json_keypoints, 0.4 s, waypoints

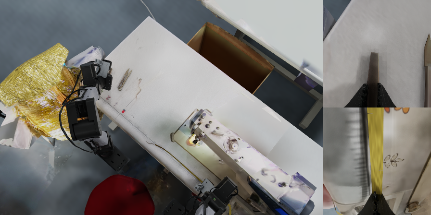R 166 -284 25, 25 -28 -93, 96 0 26, 2. L 257 465 29, 62 24 -75, 40 -92 3, 12. Camera -8 -98 1341, 23 20 -95, 65 -76 0
{"right": {"points": [135.3, -250.8, 136.3, 155.3, -283.9, 22.2, 176.1, -284.0, 27.9]}, "left": {"points": [183.3, 435.9, 119.2, 263.7, 450.6, 29.8, 250.9, 479.9, 28.8]}}

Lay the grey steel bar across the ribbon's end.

{"right": {"points": [135.3, -250.8, 136.3, 156.0, -283.9, 22.4, 175.3, -284.0, 27.7]}, "left": {"points": [189.2, 442.6, 131.2, 271.0, 466.2, 46.1, 263.1, 484.6, 46.0]}}
